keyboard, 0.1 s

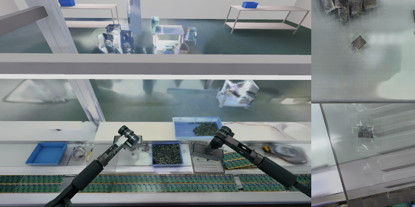R 278 797 353, 4 98 21, 97 1 -23, 80. L -144 797 414, 0 98 21, 100 0 1, 80. Base. Camera 893, 1 70 71, 100 -1 0

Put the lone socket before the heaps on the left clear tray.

L> a1 f6 s2 k1 q3 x39
